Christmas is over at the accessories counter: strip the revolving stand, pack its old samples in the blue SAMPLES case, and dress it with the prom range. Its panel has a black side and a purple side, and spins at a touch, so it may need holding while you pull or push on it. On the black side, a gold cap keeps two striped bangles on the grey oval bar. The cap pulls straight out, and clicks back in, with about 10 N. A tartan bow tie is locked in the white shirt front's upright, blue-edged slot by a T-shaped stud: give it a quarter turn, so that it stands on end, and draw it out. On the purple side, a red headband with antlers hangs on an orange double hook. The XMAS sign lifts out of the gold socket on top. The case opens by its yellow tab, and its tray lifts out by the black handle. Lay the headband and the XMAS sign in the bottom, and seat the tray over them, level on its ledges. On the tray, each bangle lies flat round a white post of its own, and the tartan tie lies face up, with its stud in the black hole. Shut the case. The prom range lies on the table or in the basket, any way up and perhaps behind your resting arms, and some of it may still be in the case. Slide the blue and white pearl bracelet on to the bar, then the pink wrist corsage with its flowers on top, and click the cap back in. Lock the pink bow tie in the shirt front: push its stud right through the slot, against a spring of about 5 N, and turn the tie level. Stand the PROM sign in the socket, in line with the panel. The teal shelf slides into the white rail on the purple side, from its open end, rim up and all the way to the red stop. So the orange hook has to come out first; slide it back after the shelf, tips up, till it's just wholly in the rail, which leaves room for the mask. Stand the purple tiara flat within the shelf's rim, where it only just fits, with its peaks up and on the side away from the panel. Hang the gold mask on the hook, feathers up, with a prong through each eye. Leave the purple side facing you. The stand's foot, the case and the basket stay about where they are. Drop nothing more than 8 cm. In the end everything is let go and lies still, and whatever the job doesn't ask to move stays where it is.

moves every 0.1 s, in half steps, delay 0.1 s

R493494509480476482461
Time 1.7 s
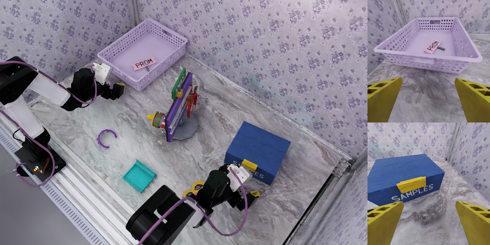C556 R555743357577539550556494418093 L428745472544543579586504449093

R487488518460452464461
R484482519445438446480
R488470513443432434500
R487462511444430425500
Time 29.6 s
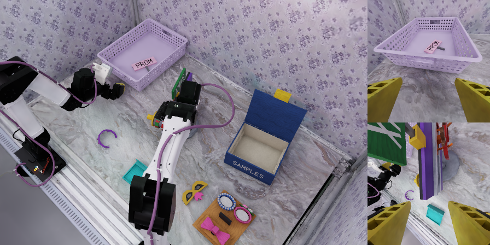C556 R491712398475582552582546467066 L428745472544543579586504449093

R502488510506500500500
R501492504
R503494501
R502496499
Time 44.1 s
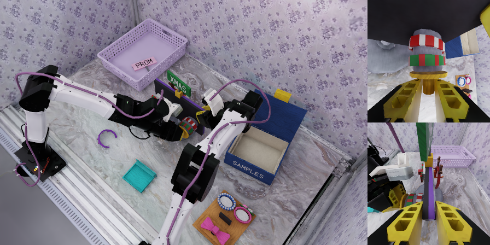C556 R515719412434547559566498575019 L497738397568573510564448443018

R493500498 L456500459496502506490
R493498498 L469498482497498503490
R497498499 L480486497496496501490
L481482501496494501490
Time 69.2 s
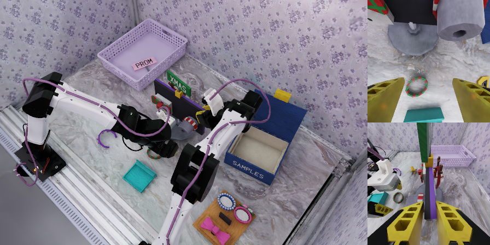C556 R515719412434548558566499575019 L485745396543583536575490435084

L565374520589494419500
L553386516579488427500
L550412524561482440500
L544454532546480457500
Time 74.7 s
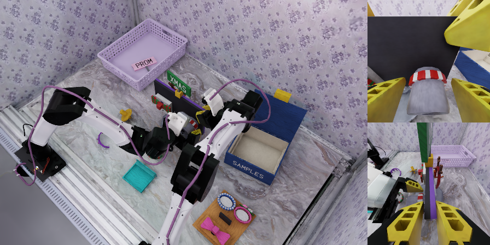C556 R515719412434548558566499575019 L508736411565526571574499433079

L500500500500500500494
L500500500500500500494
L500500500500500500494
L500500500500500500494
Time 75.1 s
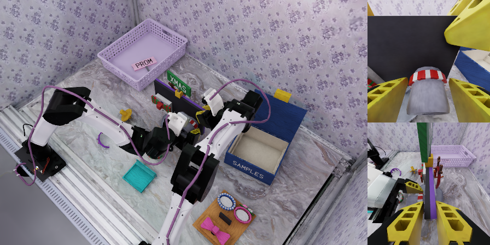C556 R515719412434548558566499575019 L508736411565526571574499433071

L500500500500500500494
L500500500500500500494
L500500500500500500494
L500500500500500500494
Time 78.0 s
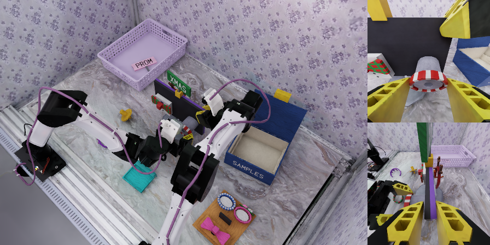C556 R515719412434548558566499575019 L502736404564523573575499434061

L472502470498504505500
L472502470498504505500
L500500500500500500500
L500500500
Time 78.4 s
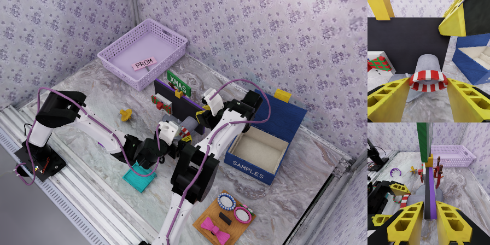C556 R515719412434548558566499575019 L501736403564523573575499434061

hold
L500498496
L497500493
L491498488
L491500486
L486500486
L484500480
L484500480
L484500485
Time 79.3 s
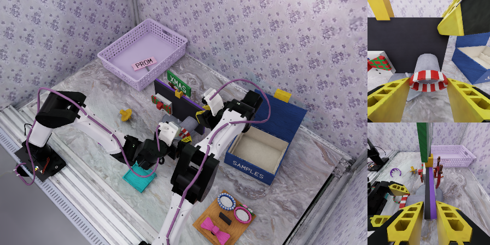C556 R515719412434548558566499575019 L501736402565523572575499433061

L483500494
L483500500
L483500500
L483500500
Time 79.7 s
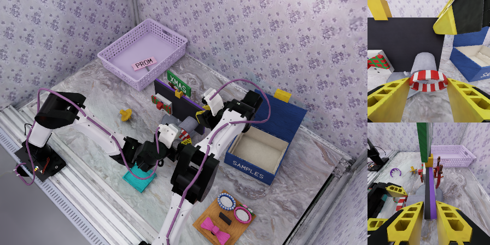C556 R515719412434548558566499575019 L501737400566523572574499433061

L483498500
L487494501
L492490501
L494488502
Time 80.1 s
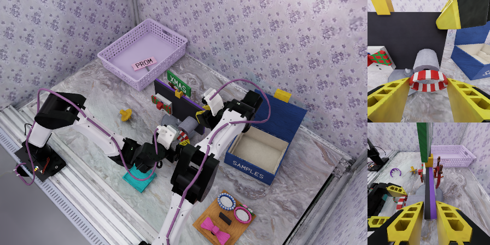C556 R515719412434548558566499575019 L499738400565524572575499433061

L496488501
L498490501
L500494500
hold
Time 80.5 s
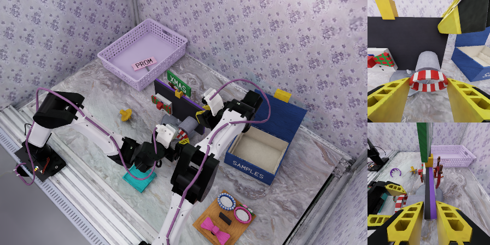C556 R515719412434548558566499575019 L499736400564523573575498434061

hold
hold
hold
L479528502511514541500
L458556501520528580500
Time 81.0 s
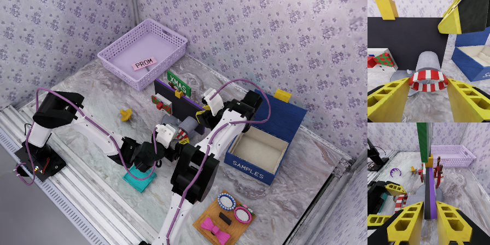C556 R515719412434548558566499575019 L498737400564524573575500434061

L436562505524538607500
L424560508523546617500
L414558509518550621500
L406560517514552625500
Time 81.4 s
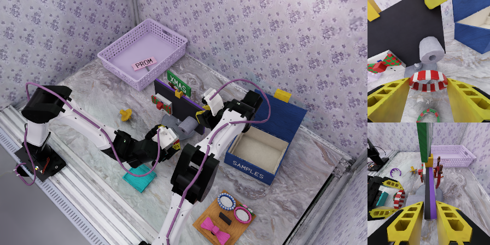C556 R515719412434548558566499575019 L490740400561543567557535426061

L401560516505556626500
L402552512498558625500
L406538506488562620500
L405528502480562617500
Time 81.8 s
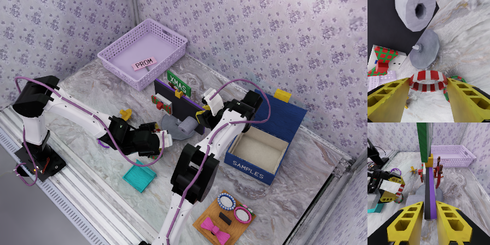C556 R515719412434548558566499575019 L477746403542571557510559420061

L402526501470564612500
L397526499461562611500
L404534500454558603500
L413542501449554596500
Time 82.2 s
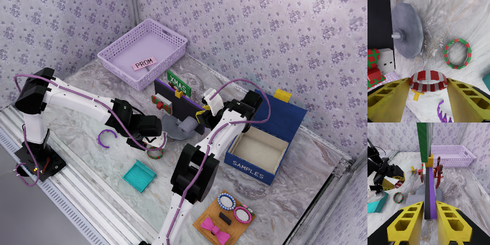C556 R515719412434548558566499575019 L467745406517590541464544418061

L429556504450544581500
L444558504453534567500
L454562498461524549500
L460566492469518537500
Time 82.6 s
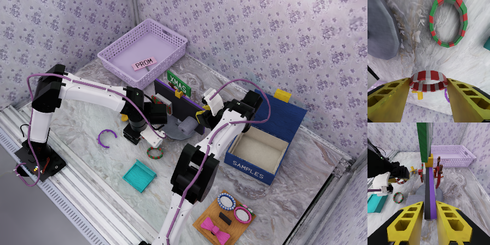C556 R515719412434548558566499575019 L461750410493597524440515421061

L465562488477512530500
L469560486481508524500
L468558489483504524500
L468556489484502521500
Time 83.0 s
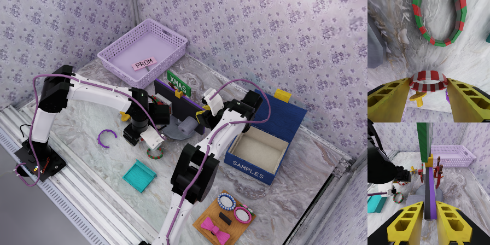C556 R515719412434548558566499575019 L459754410486597519435506424061

L475548490486502518500
L479542491487500516500
L482538492487500516500
L482538492487500516500
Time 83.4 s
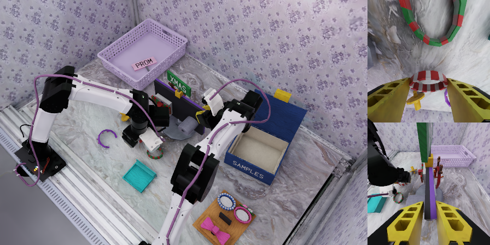C556 R515719412434548558566499575019 L458756409484597519435504424061

L482536492487500516500
L483534494488500513500
L485526495490500512524
L488512496492500507524
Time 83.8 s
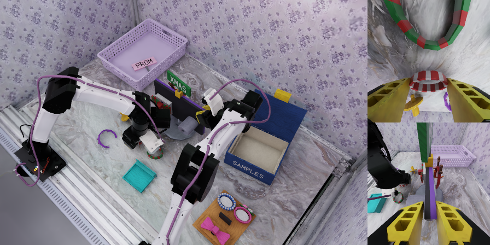C556 R515719412434548558566499575019 L457760409481597516435499424066

L492504497495502504514
L493500498
L493498498
L493500498
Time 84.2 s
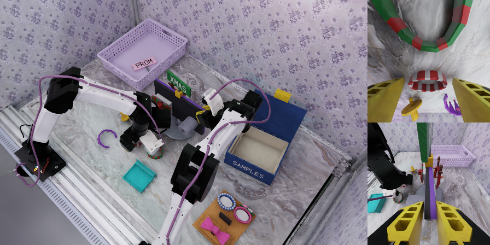C556 R515719412434548558566499575019 L456761409479597514435497424084

L495498498
L495498498
L493500498
L495500498
L495498498
L495498498
L495498498
L495500498
R500500500500500500521 L491472486498502505500
R500500500500500500521 L486444475495504508500
R511488468495496504511 L503412480488506496500
R521476438488494509500 L524388489482506481500
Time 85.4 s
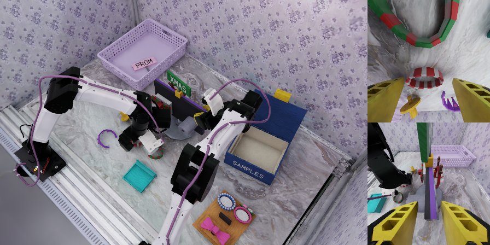C556 R515719411434548558566499575039 L455759408477597512435493425084

R566474438480510499500 L532364516475504462495
R617490447471528492500 L530342540470500449495
R592498482456554480514 L528330562466496440494
R544498513442570471514 L529328564465498436494
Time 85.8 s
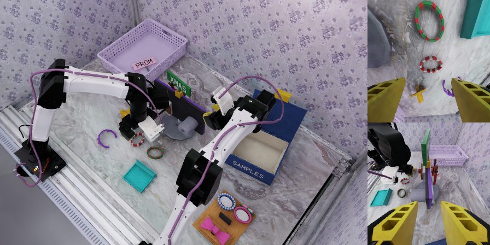C556 R525710405441553561571498571043 L460743411492600499434494425079

R483482534449590472508 L533332554464500434494
R453442550469604469500 L536334544462504433494
R451422545499620475500 L539332545460506430494
R474414549523632481500 L541328546461510425494
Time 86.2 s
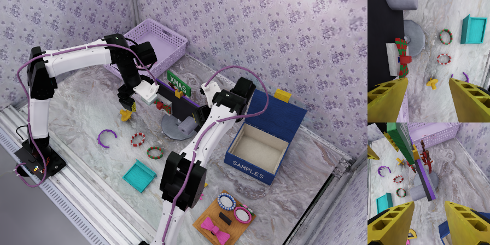C556 R517711407468576557590506543053 L464721425523596482438500422071

R489430545544636498500 L543380569462510433494
R498434550561636509500 L546444587460510447494
R498434546577628522500 L537520569461512470494
R497418544592622529500 L528552545466512485494
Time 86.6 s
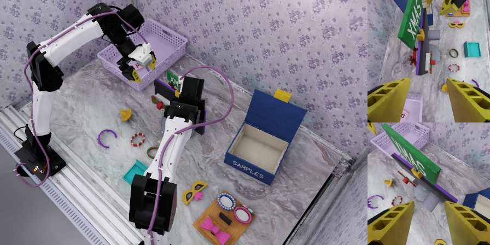C556 R503708408504572569600502492053 L470705442551580468440507421062

R499408537604612537500 L521538511477514490494
R498398533611606545500 L522510502486512486494
R499398526617598554500 L518486497492508486494
R496400519620590561500 L512480493496504489494
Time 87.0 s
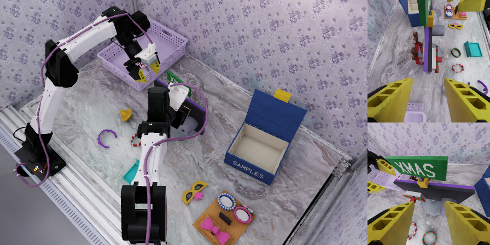C556 R495708412530551581585525453053 L472715448550574456436497423053

R497410510620582568500 L508480493496502491494
R496420506619576570500 L507484495497500493500
R496440506614568574500 L507484495498500494500
R493464503608562576500 L507484495498500494500
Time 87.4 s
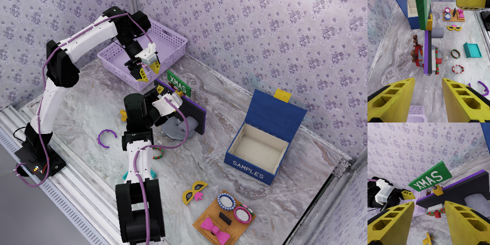C556 R488700415546523586555569452053 L473714447551573454435497424046

R491480504599552576500 L506486498
R489486504592546572500 L504488499
R496488512577536561500 L502492499
R502484521563530549500
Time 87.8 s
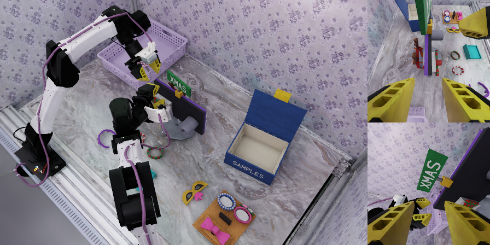C556 R482702418557508581520595476053 L473713447552571454435498424046

R524470523549526533500
R538468520536524523500
R538474509527520513500
R531482503519516510500
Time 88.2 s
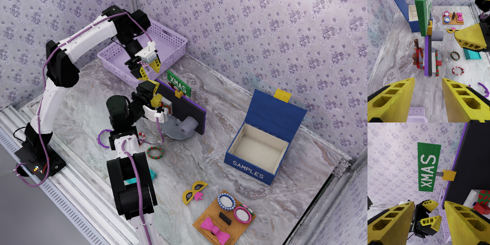C556 R481701423561503579505600492053 L473712447553571454435498424046

R530488499514516508500
R527490498513516506500
R525490499512514504500
R525492499510514505500
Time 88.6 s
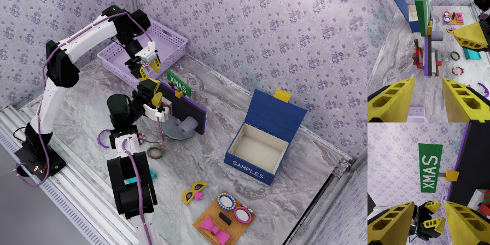C556 R482700423562502578503600495053 L473712447553571454435498424046

R521492498510512503500
R514492497508508503500
R507496497505504502500
hold
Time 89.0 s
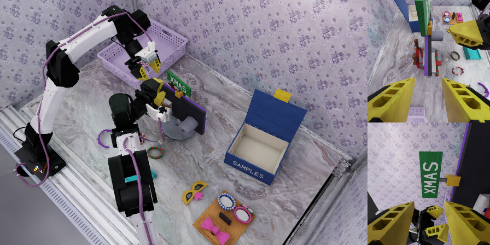C556 R485699423567500574501600499053 L473712447553571454435498424046

hold
hold
hold
hold
hold
hold
R498504501
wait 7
L516510496501498497500
L531520492502498495500
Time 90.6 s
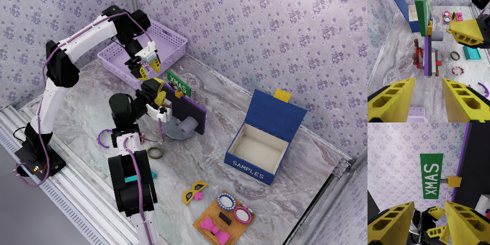C556 R485698423567499574501600500053 L473712447553571454435498424046

L538532481
L537530473503500497500
L533516468504502494500
L525496471506502493500
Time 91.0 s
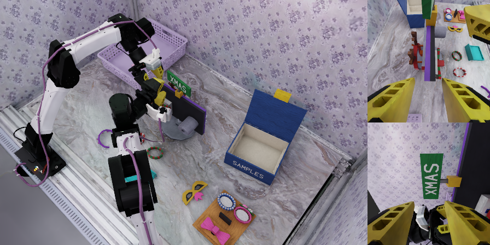C556 R485698423567499574501600500053 L476721445551571451436493423046

L517486483507502491500
L511478489507500491500
L510474492507500491495
L507474491508500493495
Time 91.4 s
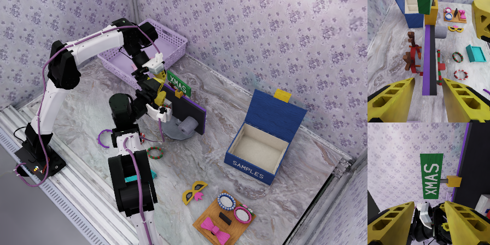C556 R485698423567499574501600500053 L478723443550571451436493423045

L506474489508502493494
L506474489508502493494
L505478492506502493494
L504488494505502496494
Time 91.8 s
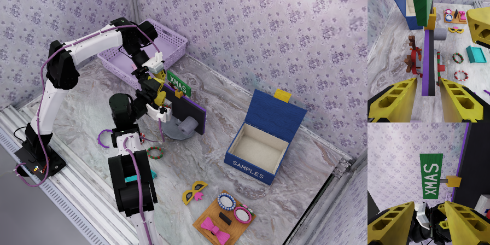C556 R485698423567499574501600500053 L479721442552571452436496423036

hold
L501508502
L498508501
L498506501
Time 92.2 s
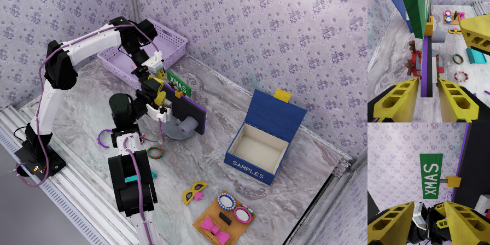C556 R485698423567499574501600500053 L479719442553571453435498424032

L498506501
L501504502500500500495
L501504502500500500495
L501502502500500500494
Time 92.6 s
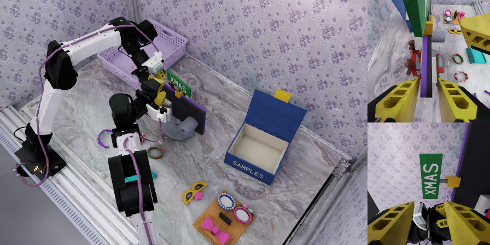C556 R485699423567500574501600500053 L479719442553571453435497424027

L498502501500500500495
hold
hold
hold
